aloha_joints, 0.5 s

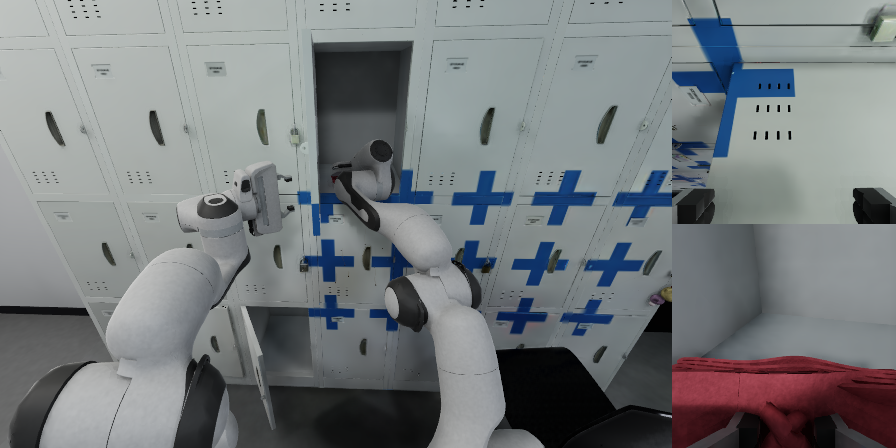R joints 14 34 5 -48 -1 143 45, 801 -54 682, 83 29 -48, 31 -95 -2, 27. L joints 29 -35 -25 -125 -105 117 48, 486 128 713, 57 -82 0, 0 0 100, 78. Camera -294 -50 1015, 89 5 -45, 5 -100 -1
[0.502, -0.618, -0.440, -2.187, -1.840, 2.036, 0.832, 1.00, 0.252, 0.594, 0.081, -0.836, -0.022, 2.499, 0.781, 0.34]

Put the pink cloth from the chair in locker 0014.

[0.502, -0.618, -0.440, -2.187, -1.840, 2.036, 0.832, 1.00, 0.265, 0.598, 0.074, -0.820, -0.031, 2.505, 0.771, 0.00]
